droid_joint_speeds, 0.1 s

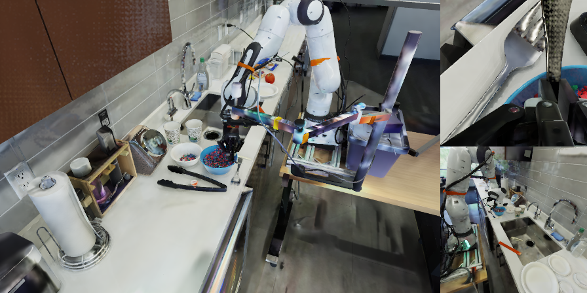R joints 13 18 33 -138 64 154 24, 303 425 82, -24 54 -81, 67 69 26, 10. Camera -17 1316 868, 31 -74 -60, -92 -38 0

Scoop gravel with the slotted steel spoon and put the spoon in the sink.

[0.67, -0.03, -0.49, 0.04, -1.35, 0.14, 1.51, 1.00]
